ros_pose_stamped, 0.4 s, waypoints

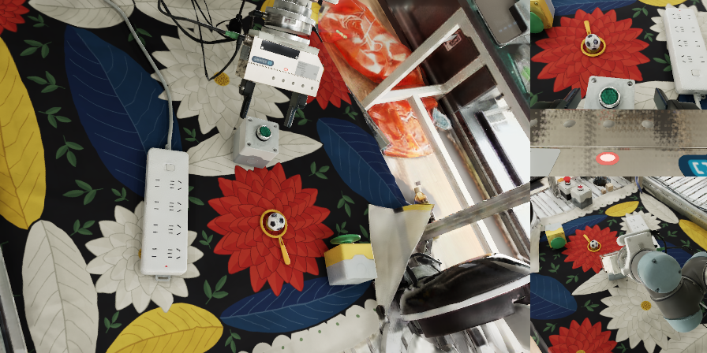R 506 65 113, 66 -29 -69, -36 -93 4, 83. Camera 799 -376 760, -24 50 -83, 39 83 39
pose: {position: {x: 0.5064, y: 0.0648, z: 0.1131}, orientation: {x: 0.905, y: -0.163, z: 0.383, w: 0.089}}
gripper: {position: 0.0834}

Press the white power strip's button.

pose: {position: {x: 0.5173, y: -0.0243, z: 0.1107}, orientation: {x: 0.977, y: 0.060, z: 0.199, w: 0.045}}
gripper: {position: 0.0346}
